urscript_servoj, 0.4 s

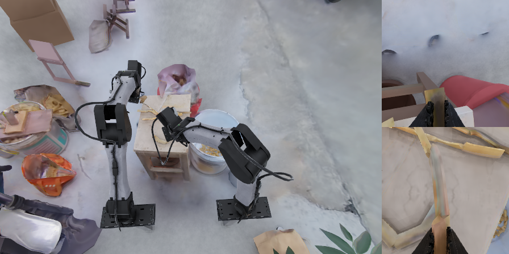R joints 44 103 66 -22 15 19, 345 40 73, 55 16 -82, 33 -94 5, 11. L joints -4 138 122 -54 -18 -86, 553 248 62, 35 28 -89, 94 -14 32, 11. Camera -126 -10 874, 51 -3 -86, -6 -100 0
servoj([0.7697, 1.7940, 1.1561, -0.3761, 0.2677, 0.3295]) # right
rq_move(226) # right
servoj([-0.0635, 2.4139, 2.1323, -0.9339, -0.3137, -1.4923]) # left
rq_move(226) # left

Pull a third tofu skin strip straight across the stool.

servoj([0.7661, 1.7700, 1.1747, -0.3900, 0.2554, 0.3222]) # right
rq_move(255) # right
servoj([-0.0598, 2.3781, 2.1552, -0.9266, -0.3167, -1.4825]) # left
rq_move(255) # left
